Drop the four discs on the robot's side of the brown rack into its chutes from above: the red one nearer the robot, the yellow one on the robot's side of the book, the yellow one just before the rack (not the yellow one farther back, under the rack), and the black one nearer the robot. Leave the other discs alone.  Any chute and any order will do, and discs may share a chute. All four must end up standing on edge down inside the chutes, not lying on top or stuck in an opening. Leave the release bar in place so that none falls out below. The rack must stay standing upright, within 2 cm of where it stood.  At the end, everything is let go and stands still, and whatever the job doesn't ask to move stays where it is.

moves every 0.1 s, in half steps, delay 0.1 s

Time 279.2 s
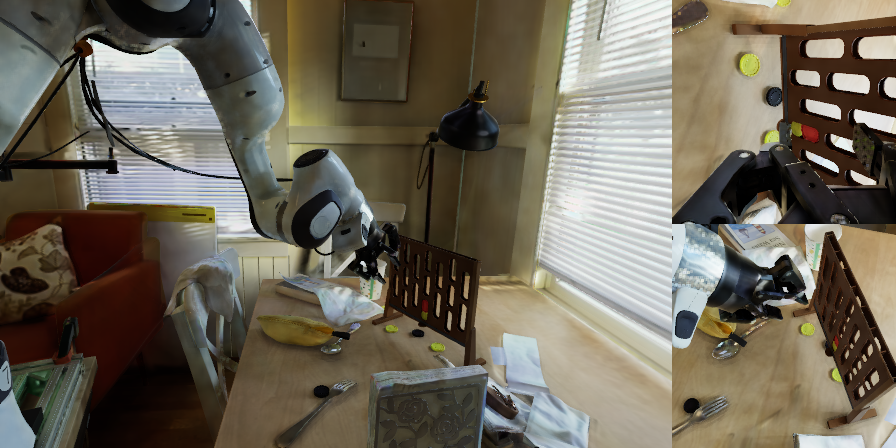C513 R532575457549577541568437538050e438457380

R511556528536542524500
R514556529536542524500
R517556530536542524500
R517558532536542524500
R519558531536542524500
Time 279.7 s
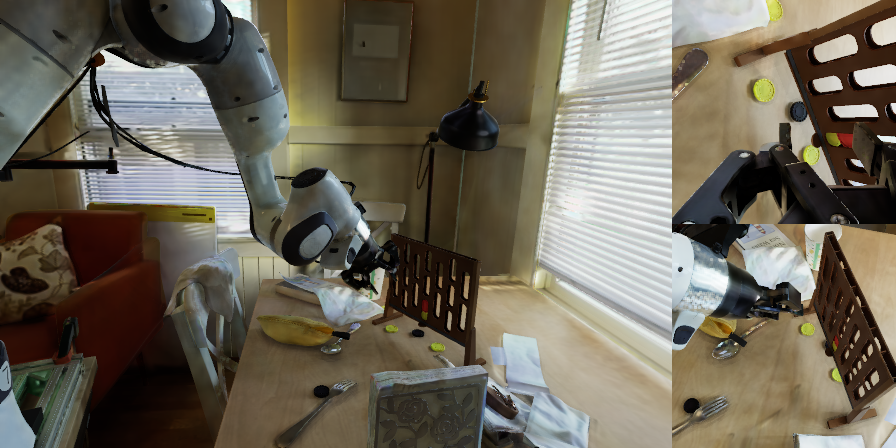C513 R530583459548576543582444507050e443463381

R521558530536542524500
R521558530536544524500
R523558530536544524500
R523558530538544523500
R524558531538544523500
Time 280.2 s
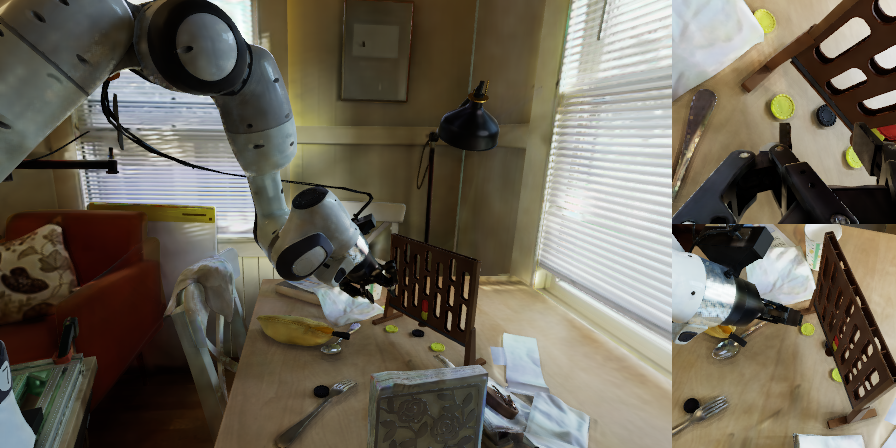C513 R530592462547575546588459477050e448471382

R527560528538546525500
R530560526537546526500
R533558528537546526500
R535554527535544522500
R535550527533540521500
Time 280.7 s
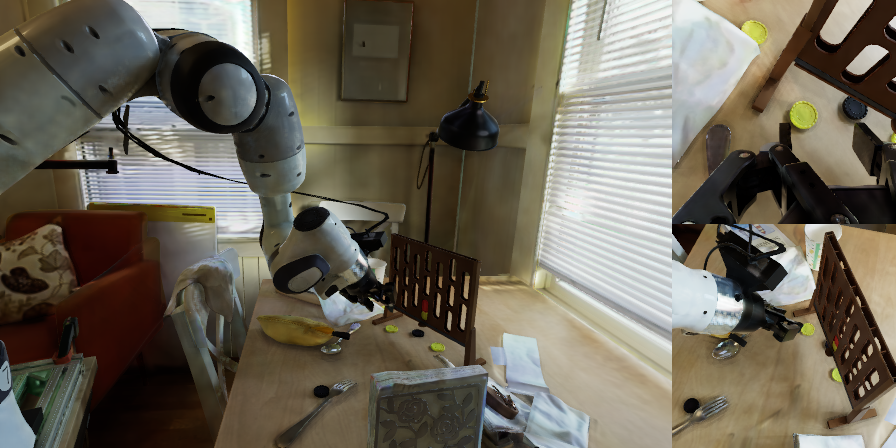C513 R530601466547574548584479450050e454480382

R533544523529536518500
R530534516522526512500
R531528513518522508500
R531526511516518507500e514546503
R529526512513518505500
